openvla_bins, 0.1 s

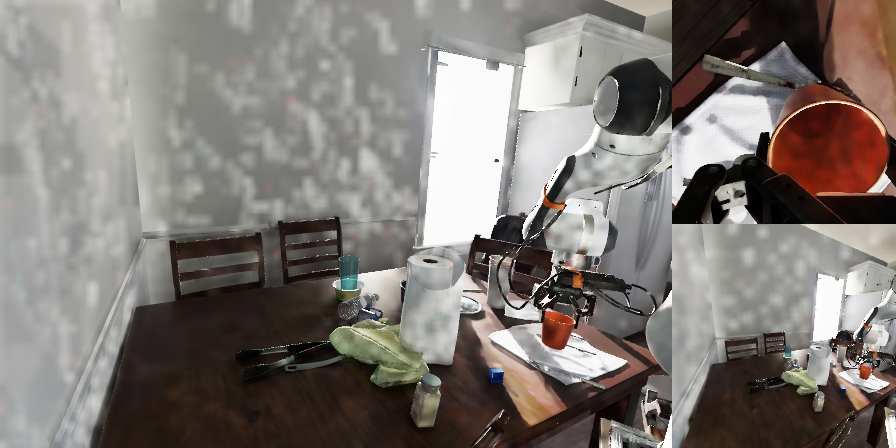R 612 276 904, -7 98 19, -96 -12 26, 77. Camera 572, 3 -98 -20

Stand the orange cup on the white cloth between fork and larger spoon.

136 131 132 128 130 128 108
